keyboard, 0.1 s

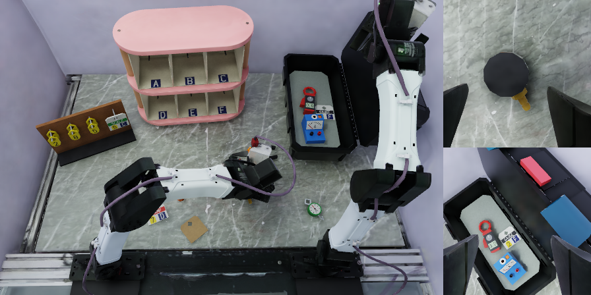R 416 563 635, 52 46 72, 78 11 -62, 80. L 98 904 417, 18 78 60, 95 2 -32, 87. Camera 961, 2 85 52, 100 -2 0

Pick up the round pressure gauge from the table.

R> x1 L> f3
